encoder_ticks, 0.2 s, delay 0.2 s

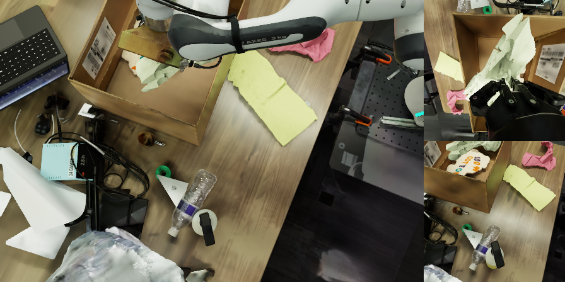R joints 28 47 -13 -59 9 106 101, 726 263 303, 2 1 -100, 100 8 2, 18. Camera 467 595 1153, 7 -18 -98, -91 -41 1
2365,2579,1896,1380,2150,3256,3194,18

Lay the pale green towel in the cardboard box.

2325,2811,1939,1480,2136,3343,3205,0
